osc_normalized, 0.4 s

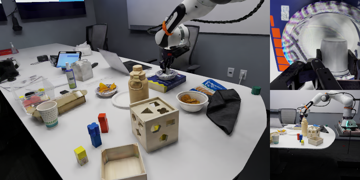R 749 -324 101, 21 -11 -97, -1 99 -12, 40. Camera 78 555 481, 68 -60 -42, -69 -72 -8

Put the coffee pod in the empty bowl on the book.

[-0.001, 0.003, -0.063, 0.000, 0.000, 0.000, 1.00]
